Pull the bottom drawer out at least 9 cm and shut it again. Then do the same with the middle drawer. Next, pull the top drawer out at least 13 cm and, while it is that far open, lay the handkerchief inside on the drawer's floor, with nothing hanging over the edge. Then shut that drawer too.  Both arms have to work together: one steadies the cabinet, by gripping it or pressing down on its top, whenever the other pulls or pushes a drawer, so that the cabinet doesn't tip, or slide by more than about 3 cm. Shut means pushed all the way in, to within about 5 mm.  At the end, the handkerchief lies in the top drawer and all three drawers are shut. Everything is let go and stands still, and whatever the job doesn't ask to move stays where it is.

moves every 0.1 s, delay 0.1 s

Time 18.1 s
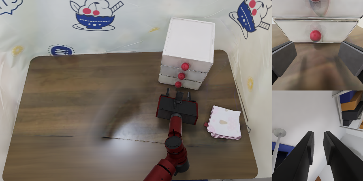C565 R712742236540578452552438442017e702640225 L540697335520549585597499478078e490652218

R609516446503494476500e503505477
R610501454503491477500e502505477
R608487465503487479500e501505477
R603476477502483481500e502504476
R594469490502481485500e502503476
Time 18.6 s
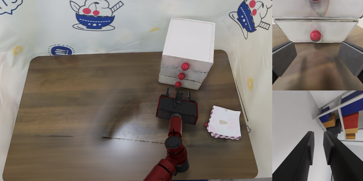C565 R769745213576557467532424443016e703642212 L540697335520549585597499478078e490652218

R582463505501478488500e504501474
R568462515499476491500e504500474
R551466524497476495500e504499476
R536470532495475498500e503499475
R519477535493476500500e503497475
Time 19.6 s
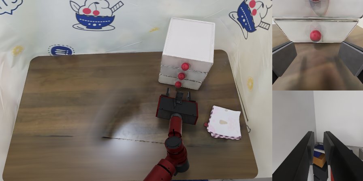C565 R803724238578555531559419495016e706640186 L540697335520549585597499478078e490652218

R462515507485484506500e504492481
R461516500486486506500e505491482
R462516493486488505500e505491483
R462517488486489505500e504491485
R465515486487490504500e504492487
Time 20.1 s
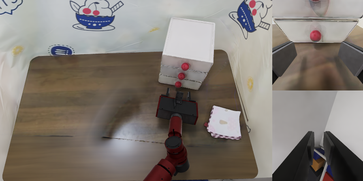C565 R783733239561573532565431532016e708636177 L540697335520549585597499478078e490652218

R471512485489493503500e503493490
R475510486491494503500e503494492
R480508488493495502500e502495493
R486506490495497501500e502496495
R492503494497498501500e501498497
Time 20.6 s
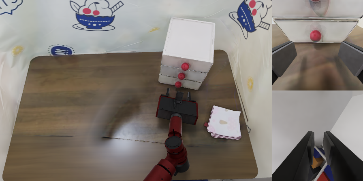C565 R769738233553581526564442550016e710633172 L540697335520549585597499478078e490652218

R497501497e500499498
hold
hold
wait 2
R493502498e498500497
R474507493501500505500e495499490
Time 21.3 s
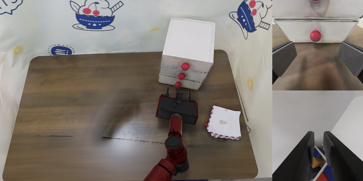C565 R767739232552582525564443552016e709632170 L540697335520549585597499478078e490652218

R448514486502500511500e491496481
R423517475503501515500e488492473
R400515464503502520500e485487465
R381508454502504525500e481482460
R369497446501508528500e479476458
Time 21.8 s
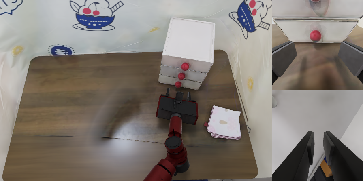C565 R728745222529591530579460547016e703627158 L540697335520549585597499478078e490652218

R362481442499512530500e477470458
R360463442498515532500e476463458
R368447447496517532500e476458462
R381435458495519531500e476456467
R397429470494520528500e478456473
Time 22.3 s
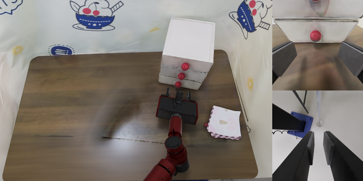C565 R655727198481594529597512521016e691610138 L540697335520549585597499478078e490652218

R416431480494520524500e480459479
R436438491495517519500e483464485
R457453496495513514500e488473490
R476471499497508508500e493484495
R492490499499502503500e498494498
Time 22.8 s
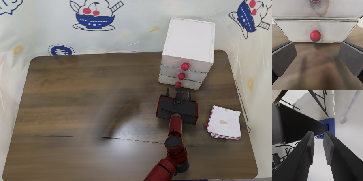C565 R620697193458585532588547491016e682593129 L540697335520549585597499478078e490652218

R498498499
hold
hold
hold
R499502503e497502499
R496505511502502501500e492510500
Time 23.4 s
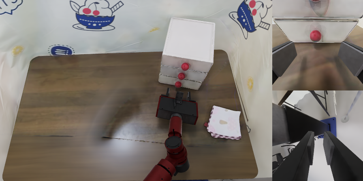C565 R618694192456584532586549489016e680592129 L540697335520549585597499478078e490652218

R491509524504505503500e487521501
R484513535505507505500e480532503
R478513548506508506500e474541507
R472511560508509509500e469549512
R466507571510509511500e465553519
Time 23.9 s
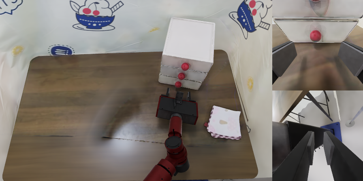C565 R610700210454577544581557484016e671607132 L540697335520549585597499478078e490652218

R459501578510509513500e462556527
R454490585512508515500e460554535
R448479591513507517500e457552543
R444467592513505518500e456546550
R442454589514503518500e457539555
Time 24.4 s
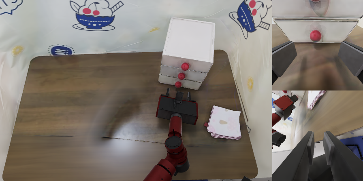C565 R588696253444552565560579488016e651633149 L540697335520549585597499478078e490652218

R440442584515502519500e458531558
R441435574514500518500e460521557
R442429563513498517500e463513556
R446427551513497515500e467506551
R451429540512496513500e470501546
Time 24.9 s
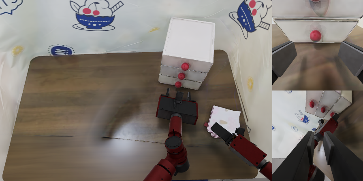C565 R558665293434515573532594510016e632646178 L540697335520549585597499478078e490652218

R458436529511496511500e475497539
R466446520509496509500e480496531
R475460512506497506500e486496522
R486476506504498503500e492497512
R495491502e497499505
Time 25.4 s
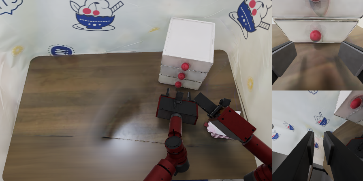C565 R541638305429492570516595527016e621645195 L540697335520549585597499478078e490652218

R499498501
hold
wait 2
R501501503499501500500e499500501
R504502511498502499500e498499506
R507503521497503499500e497498512
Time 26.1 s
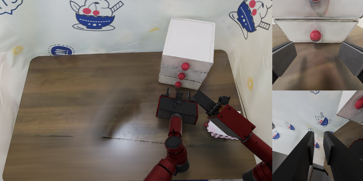C565 R540637306429492570516595527016e620645197 L540697335520549585597499478078e490652218

R511505530495504499500e495497517
R514505536494505499500e494496521
R516505541493506500500e493494525
R517505544492507501500e492493527
R518504545491507501500e492491528
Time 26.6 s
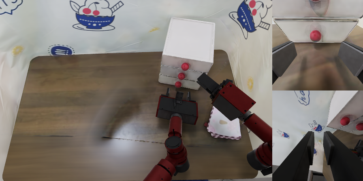C565 R548641324435502576519597514016e618643207 L540697335520549585597499478078e490652218

R517503543490507502500e493490528
R516502540490508503500e493489526
R514501535491507503500e494488524
R511500530492506503500e494488522
R509499525492505503500e495489519
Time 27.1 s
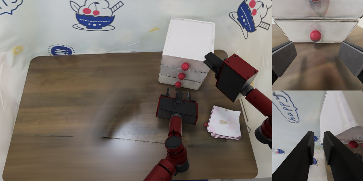C565 R557643345446514583515599493016e615637220 L540697335520549585597499478078e490652218

R506498520493504504500e496490516
R504498514496503503500e497493511
R501499508e498496506
R500499503e499498503
hold
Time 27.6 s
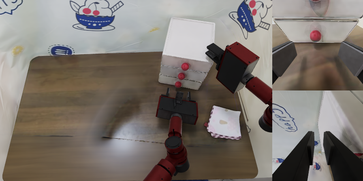C565 R559643352449519584510598485016e613633227 L540697335520549585597499478078e490652218

hold
hold
hold
R500500500499500501540
R500500500499500501540
R500500500500500500536
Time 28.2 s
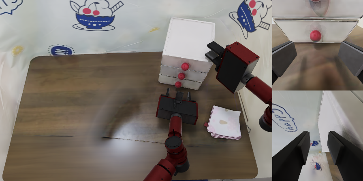C565 R559643352449519584510598484042e613633227 L540697335520549585597499478078e490652218

R501500500500500500515
hold
hold
hold
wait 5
L500503505500500501472
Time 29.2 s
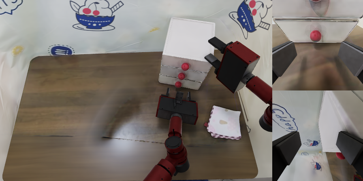C565 R559643352449518584510598484066e613633227 L540697335520549585597499478078e490652219

L500505511500500501472
L499504514500499500487
L499504513e491500520
L501502514500500500494e490499521
L502499515500501501495
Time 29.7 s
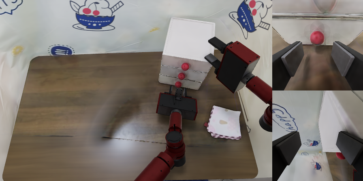C565 R559643352449518584510598484066e613633227 L540699340519549585598500478050e489651226

L502498515
L502499513
L501499507500500500476
L501499502500500500476
L500500500500500500491e496501503
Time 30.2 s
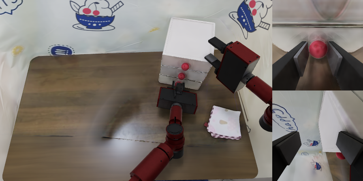C565 R559643352449518584510598484066e613633227 L541699346519550585598500478030e488649233

L500500500500500500495e496501503
L500500500500500500495
L500499500500500500495
L499500494500500500505
L498500488
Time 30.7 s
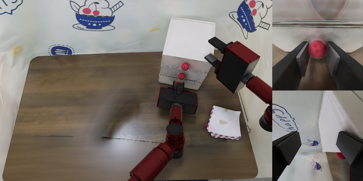C565 R559643352449518584509598484066e613633227 L541699345519550585598500478029e488650232

L497500486
L497500486
L498500486
L498501486e490506490
L499500490e490505495
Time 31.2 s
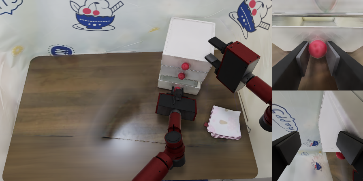C565 R560643352449518584509598484066e613633227 L539699339519550585598500478029e487652225

L499500490
L498500487
L498500485
L498500485
L498501486
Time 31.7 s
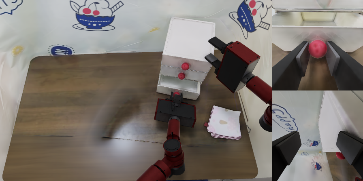C565 R560643352449518584509598484066e613633227 L538699332519550585598500478029e483654219

L498501486
L499500490
L499500490
L499500487
L498500485
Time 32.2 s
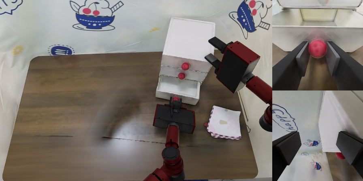C565 R560643352449518584509598484066e613633227 L536699326519550585598500478029e482655213

L498500485
L498500485
L499501486
L500501490
L501500501
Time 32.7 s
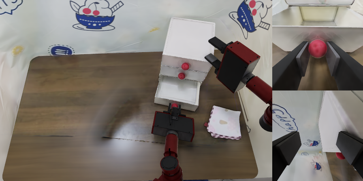C565 R560643352449518584509598484066e613633227 L535699319519550585598500478029e480656207

L503500510
L504499514
L504499514
L504499514
L504500514
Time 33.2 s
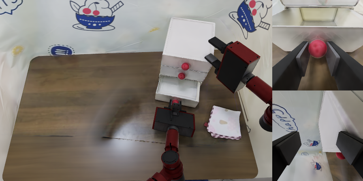C565 R560643352449518584509598484066e613633227 L536699324519550585598500478029e481656212

L503500510
L502499509
L503499512
L504499514
L503499514
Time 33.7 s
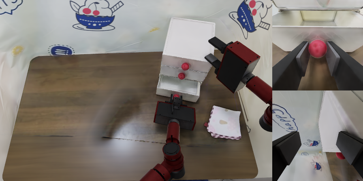C565 R560643352449518584509598484066e613633227 L538699331519550585598500478029e483655218

L503500514
L503500514
L502499509
L502499509
L503500513e497497518
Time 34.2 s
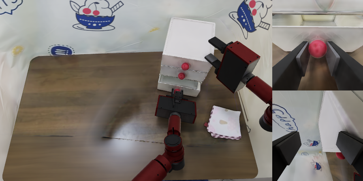C565 R560643352449518584509598484066e613633227 L539699337519550585598500478029e484653225

L503499514e497496520
L503499514
L503499514
L503499514
L502499510
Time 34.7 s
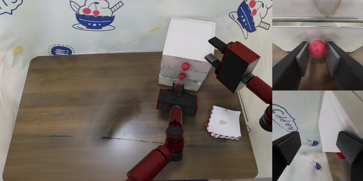C565 R560643352449518584509598484066e613633227 L541699344519550585598500478029e485651233

L501499504500500500522
L500500501500500500522
L500500500500500500509
hold
hold
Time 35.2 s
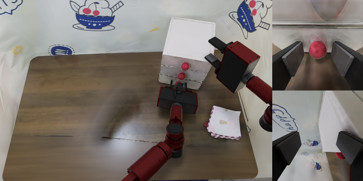C565 R560643352449518584509598484066e613633227 L541699346519550585598500478050e485650234

hold
L498484489502500500505
L496468477504500499505
L496462474505500498500
L496458478506500498500e492509472
L498477488503500499500e494505487
L500496496
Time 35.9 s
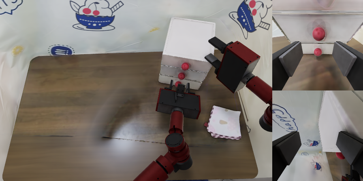C565 R560643352449518584509598484066e613633227 L539681337520542589598500478055e483654222

hold
hold
L502500505500500500495
L504500511500500500495
L505500514
